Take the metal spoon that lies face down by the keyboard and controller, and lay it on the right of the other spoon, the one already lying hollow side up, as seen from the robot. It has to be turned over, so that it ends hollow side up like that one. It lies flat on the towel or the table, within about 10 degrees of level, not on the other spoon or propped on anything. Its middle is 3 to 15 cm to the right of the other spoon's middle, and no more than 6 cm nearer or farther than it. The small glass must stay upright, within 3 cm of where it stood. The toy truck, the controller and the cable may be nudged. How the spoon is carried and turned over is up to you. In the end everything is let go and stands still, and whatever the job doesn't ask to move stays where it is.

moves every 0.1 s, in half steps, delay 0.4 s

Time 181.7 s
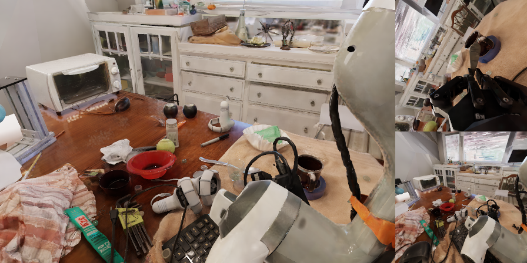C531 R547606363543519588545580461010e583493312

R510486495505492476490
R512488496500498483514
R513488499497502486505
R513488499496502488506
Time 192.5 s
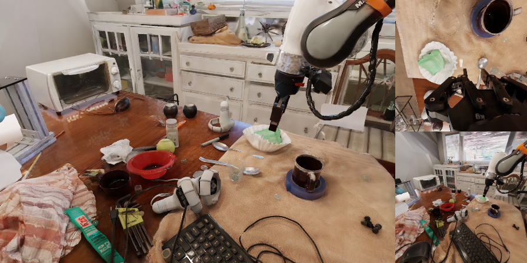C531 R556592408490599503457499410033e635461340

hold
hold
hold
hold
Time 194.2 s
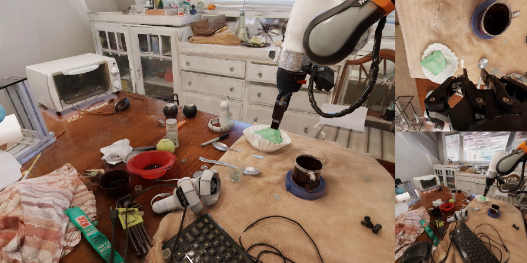C531 R557590408491600504457500410033e635461339

hold
hold
hold
hold
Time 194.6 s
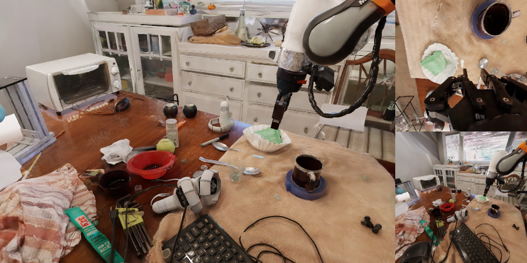C531 R557590408491600504457500410033e635461339

done
